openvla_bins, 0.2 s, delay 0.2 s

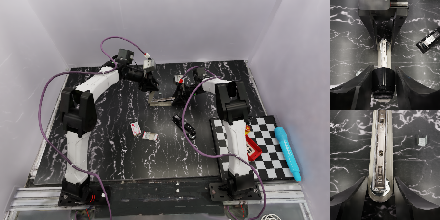R 43 -52 1004, -92 25 31, -3 -83 56, 36. L -40 -117 900, 92 18 34, 4 84 -55, 30. Camera 835, -2 -55 -84

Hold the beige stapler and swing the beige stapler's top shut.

128 128 128 128 128 128 0 141 136 141 128 131 126 68
